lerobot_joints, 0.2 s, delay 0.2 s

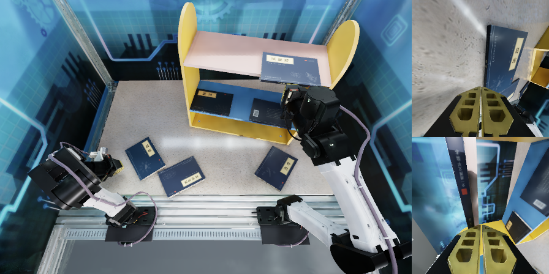R joints 17 55 69 -27 16 96, 322 -255 400, 97 0 -23, -23 3 -97, 0. L joints 49 90 42 -53 37 18, 199 382 42, 34 -51 -79, 45 -65 61, 0. Camera -113 1 849, 50 0 -86, 0 -100 -1
{"right_j1.pos": 16.8, "right_j2.pos": 55.4, "right_j3.pos": 69.0, "right_j4.pos": -27.2, "right_j5.pos": 16.1, "right_j6.pos": 95.9, "right_grip.pos": 0, "left_j1.pos": 49.1, "left_j2.pos": 90.4, "left_j3.pos": 42.3, "left_j4.pos": -52.9, "left_j5.pos": 36.9, "left_j6.pos": 17.9, "left_grip.pos": 0}

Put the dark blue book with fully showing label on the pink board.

{"right_j1.pos": 12.5, "right_j2.pos": 59.3, "right_j3.pos": 70.8, "right_j4.pos": -22.0, "right_j5.pos": 11.2, "right_j6.pos": 94.3, "right_grip.pos": 0, "left_j1.pos": 49.1, "left_j2.pos": 90.4, "left_j3.pos": 42.3, "left_j4.pos": -52.9, "left_j5.pos": 36.9, "left_j6.pos": 17.9, "left_grip.pos": 0}
